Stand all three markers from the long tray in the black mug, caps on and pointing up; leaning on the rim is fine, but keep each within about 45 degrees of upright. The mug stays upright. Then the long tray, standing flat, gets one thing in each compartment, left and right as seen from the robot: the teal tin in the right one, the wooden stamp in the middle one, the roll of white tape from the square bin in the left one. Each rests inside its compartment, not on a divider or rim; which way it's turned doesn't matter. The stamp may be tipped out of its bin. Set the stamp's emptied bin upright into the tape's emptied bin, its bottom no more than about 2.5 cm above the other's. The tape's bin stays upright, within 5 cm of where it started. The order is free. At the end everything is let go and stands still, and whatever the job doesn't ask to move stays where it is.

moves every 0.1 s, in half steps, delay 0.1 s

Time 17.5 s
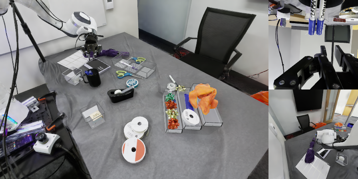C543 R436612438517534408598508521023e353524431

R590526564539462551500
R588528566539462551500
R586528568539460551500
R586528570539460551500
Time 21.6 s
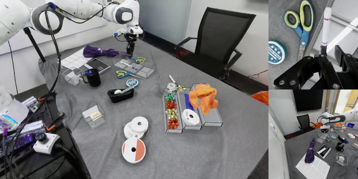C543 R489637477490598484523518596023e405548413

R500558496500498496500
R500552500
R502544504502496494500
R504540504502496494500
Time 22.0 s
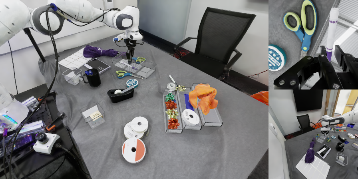C543 R488645474489598483523520595023e404549413

R506536504502496494500
R506532504502496496500
R508530504502496496500
R508526506502496494500
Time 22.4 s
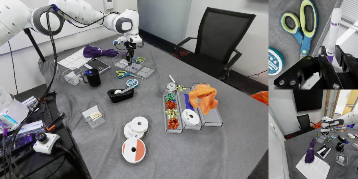C543 R487649474489598482523520595023e404550413

R510526506504496494500
R508528506504496494500
R508522506502496496500
R506518508502496496500
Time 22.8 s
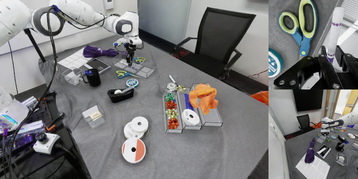C543 R487652473490598483523519595023e404550413

R506514508502496496500
R506512508502496496500
R506512508502496496500
R506512508502496496500
R506510508502496496500
R506506506
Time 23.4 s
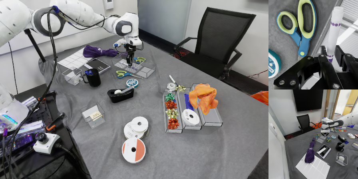C543 R487653474491598483522519596023e404551414

R504502502
hold
hold
hold
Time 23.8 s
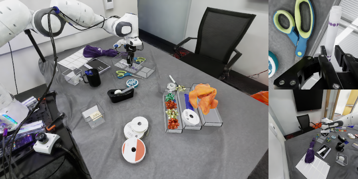C543 R488654475492598484521518596023e404551414

hold
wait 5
R500498498500500500476
R500498498500500500476
R500498498500500500479
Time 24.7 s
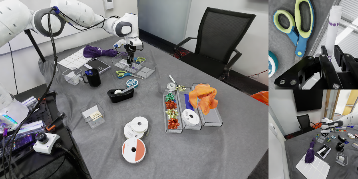C543 R488654475492598484521518596017e404551414

R500498498500500500486
R500498498500500500486
R500498498500500500486
hold
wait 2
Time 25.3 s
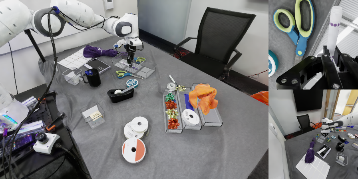C543 R488654474492598483521518596014e404551414

hold
hold
hold
hold
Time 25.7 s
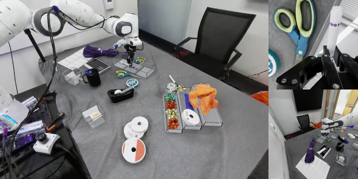C543 R488654474492598483521518596014e404550414

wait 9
R496492504
R494484504
R490462504
R484442504
R474420501
R466404499498502498490
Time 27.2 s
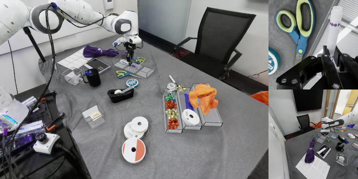C543 R487649475493598484521517596014e403546414

R454402485490508492490
R445408471484512484490
R431424448475522469490
R418438430467528457490
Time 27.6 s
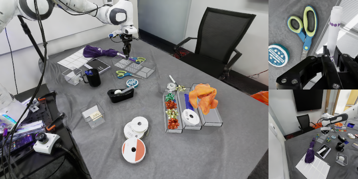C543 R483636476498598481523519595014e396532415

R406446414461532449490
R400450407461534445490
R400450403461536443490
R406448404464536441490
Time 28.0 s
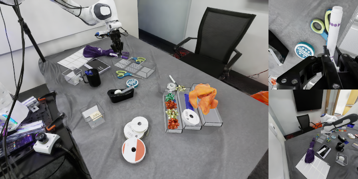C543 R470628466517590460540531586014e379517419

R414446406466534439490
R418444410466534437490
R420440410464536437490
R422436416464536437490
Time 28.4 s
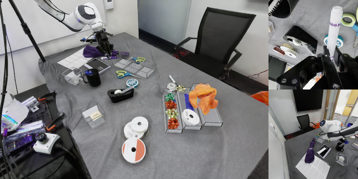C543 R456623453534572440561532573014e361510422

R426432420462536435490
R430430426462534433490
R436434430460532431490
R438436434460530431490
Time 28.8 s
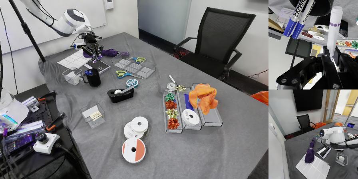C543 R441615440539547421580525555014e348510424

R440442440460530431490e441568540
R441444444460528431490
R463474467471520447490
R484504490481512461490
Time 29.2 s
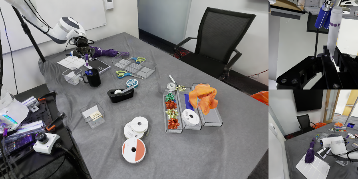C543 R429609428537519409591511539014e340516428

R500508506491506476490
R504504514496506484490
R503496522500506488490
R501492526504506488490
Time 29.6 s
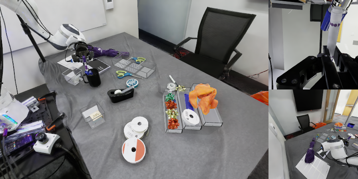C543 R428611424537509407593505537014e337522430

R499490526504506490490
R499492526504506490490
R501496522504506492490
R504500518504504494490
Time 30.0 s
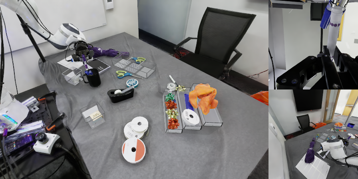C543 R428609426536508407593502537014e337523431

R504502512
R502504506
hold
hold
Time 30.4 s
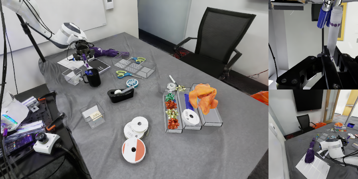C543 R428610428535509407594500535014e338524432

hold
hold
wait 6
R494526502
R492550506
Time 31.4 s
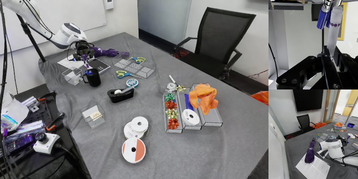C543 R428610428535509407594500535014e338525432

R490568510
R498564510
R504564512
R510560510
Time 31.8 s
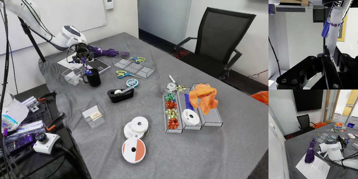C543 R425616428534509406594500534014e337528433

R512558512
R512552512
R512548512
R510544510
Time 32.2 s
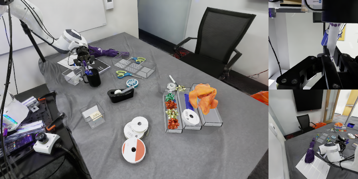C543 R425621429534508406594500534014e338533435

R508544508
R506546506
R506548504
R506546502
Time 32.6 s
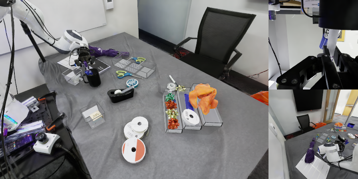C543 R426623430534509406594500534014e339534435

R504542500
R504540498
R502538496498498500514
R502536494498498500510
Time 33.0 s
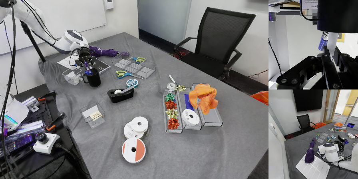C543 R426624431534509407594500534014e339535436

R502536494498498500510
R502534494
R502534492
R500532492
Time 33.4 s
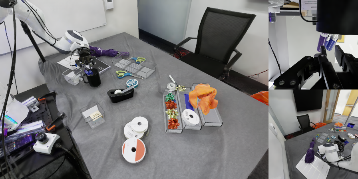C543 R426624431534510407594500534024e340535436

R500532492
R500532492
R500532492
R500532492
R500530492
R500530490
R500530490
R500530490
R500530490
R500530490
R500530490
R500530490
R500530490
R500530490
R500530490
R500530490
R500530490
R500530490
R498524498
R494518506
R487500526
R481478544
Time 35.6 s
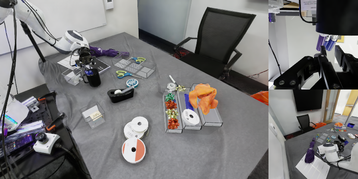C543 R426624432535510407594500535024e340536436

R485440546498500500500
R491404542502500502500
R531420523518496512540
R566442508533492523540
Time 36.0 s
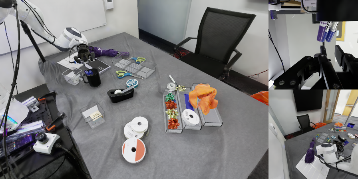C543 R424619438535510407594498535025e339534435

R602480491549488531540
R623508475557486538540
R631528465563484542540
R627536465565482544535
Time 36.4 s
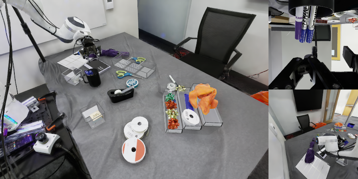C543 R439617440536534413592500538057e345523431

R621538467567482544526
R613538473567480542517
R607540479569480542509
R600542485569480544500
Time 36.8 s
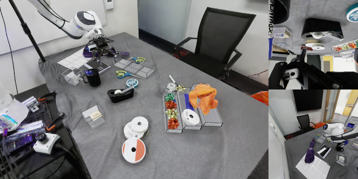C543 R462624435533566432589503545087e360511422

R598544491569480544500
R602542493571480542500
R602540497567480538500
R606538501565480534500
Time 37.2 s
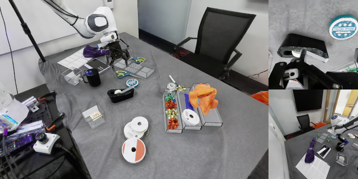C543 R479632431519590462585504552088e378506412

R582544508547482523500
R558556516534486513500
R529558521518488504500
R511562528508488502500
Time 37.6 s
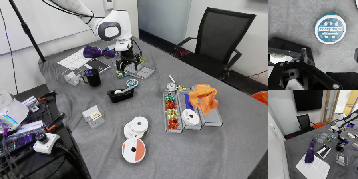C543 R491638429508599486583501556088e393508402

R505544524502490500500
R508526518502492498500
R512512512502492498500
R512504508502494498500
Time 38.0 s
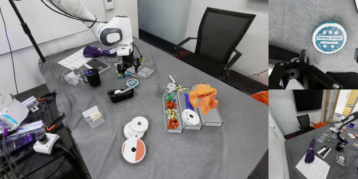C543 R491644431507599488582502557088e396512402

R510502506502492498500
R508502504502492498500
R506504502502494498500
R504506502
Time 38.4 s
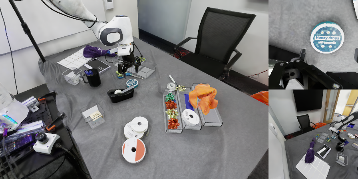C543 R492644432508599488581501559088e396512403

R502504500
hold
hold
hold
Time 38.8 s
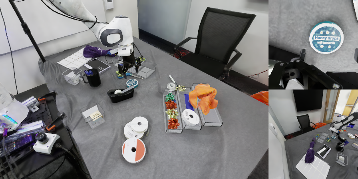C543 R492645432508599489580500560088e396513403

hold
R500524500
R500544498
R500558498
R502556496
R504548498
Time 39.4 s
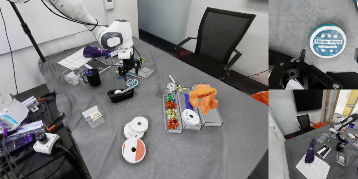C543 R491650432508599489580500560088e398515403

R506538500
R506530502
R506524502
R506522502
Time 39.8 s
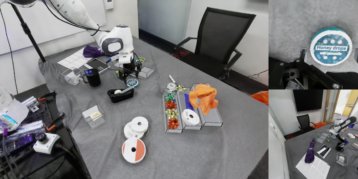C543 R491656431508599489580500559088e400519405

R504520500
R504520500
R504520500
R504514502
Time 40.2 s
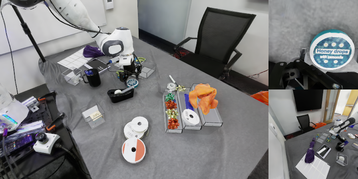C543 R492659431508599489580500559088e401521405

R504508502
R502504502
hold
hold
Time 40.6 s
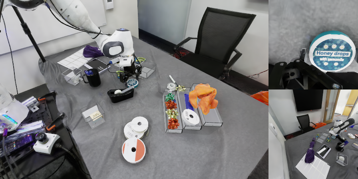C543 R492660431508599489580500560088e401522405

hold
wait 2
R500500500498500500460
R500500500498500500460
R500500500498500500460
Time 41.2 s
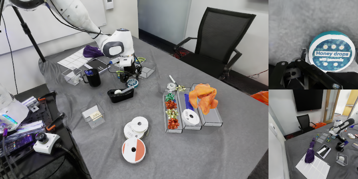C543 R492660432508599489580500560081e401522405

R498494498498500500460
R496496498498500500460
R498494498498500500460
R498494498
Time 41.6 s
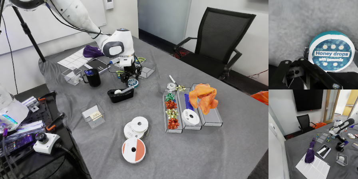C543 R492660432508599489580500560078e401522405

R498494498
R498494498
R498494498
R496494498
R496494498
R496494496
R498494496
R498494494
R498496494
R496496496
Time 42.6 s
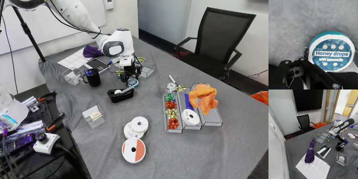C543 R492660432509599489580500560078e401522406

R496498496
R494498498
R494498498
R494498498
R496498498
R496498498
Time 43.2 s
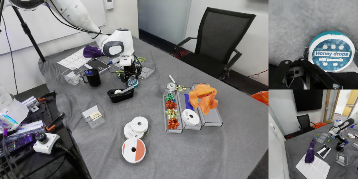C543 R492660432509599488580500560078e401522406

R498498498
R498498498
hold
hold
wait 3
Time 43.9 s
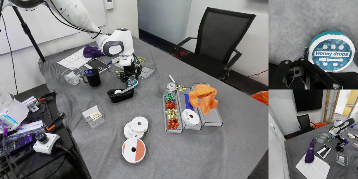C543 R492660431508599488580500560078e400521406

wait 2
R500490500
R500482500
R500456500
R500432500
R500408504500498500490
R502394508502494502490
